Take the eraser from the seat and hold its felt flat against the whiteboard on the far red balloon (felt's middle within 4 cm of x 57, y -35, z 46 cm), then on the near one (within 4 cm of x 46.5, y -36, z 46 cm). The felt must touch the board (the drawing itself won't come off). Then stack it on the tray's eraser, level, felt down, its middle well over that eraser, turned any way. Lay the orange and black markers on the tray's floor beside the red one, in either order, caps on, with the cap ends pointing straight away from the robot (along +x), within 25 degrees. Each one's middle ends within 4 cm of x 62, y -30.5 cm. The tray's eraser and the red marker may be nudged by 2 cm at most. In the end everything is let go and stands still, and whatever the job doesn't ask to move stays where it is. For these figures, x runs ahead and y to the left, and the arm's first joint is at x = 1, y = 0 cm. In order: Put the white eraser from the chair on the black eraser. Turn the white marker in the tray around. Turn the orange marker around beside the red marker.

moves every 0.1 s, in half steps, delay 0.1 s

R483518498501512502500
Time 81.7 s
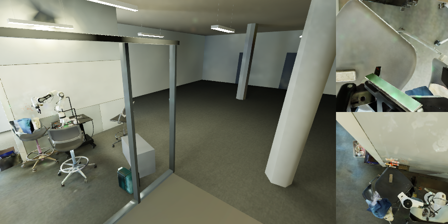C520 R000805999513599497582487444084e000722999

R465538494503526501500
R443558492504538503500
R430574492504546503500
R443562495504538503500
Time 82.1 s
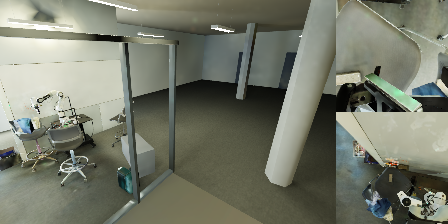C520 R000809999513599496575488435084e000722999

R443562495504540503500
R441562491504542503500
R452548494502534504500
R447554494502538504500
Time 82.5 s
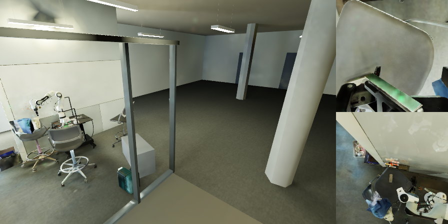C520 R000819999511599496560490420084e000721999

R442560493503542505500
R452548494503536505500
R445556495505538504500
R440562494505542504500
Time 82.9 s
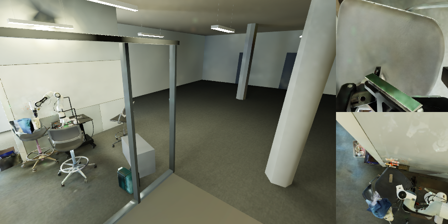C520 R000827999510599495545491411084e000721999

R447548494505534504500
R442554493505536504500
R434556492505540504500
R443544492505534504500
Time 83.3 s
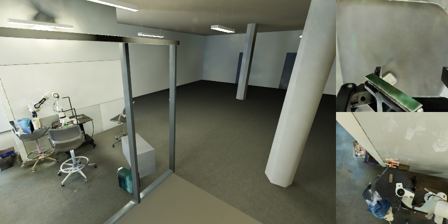C520 R000834999508600495530492405084e000721999

R437552493506536503500
R431556490506540503500
R441546491505534504500
R435552489505536504500
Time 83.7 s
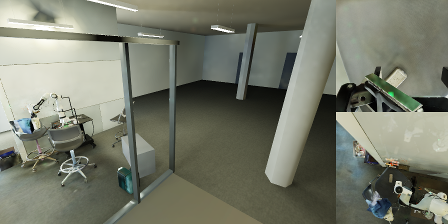C520 R000843999506600495510494401084e000723999

R431558490505542504500
R440546494505534504500
R435554494506536503500
R430558492506540503500
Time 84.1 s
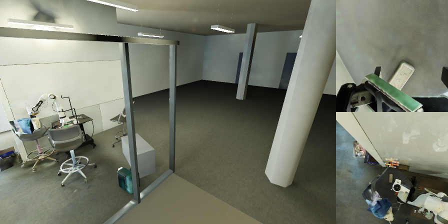C520 R000850999505600496493496400084e000726999

R439546492505534504500
R433554493505538504500
R427560492506542506500
R440548494505534504500
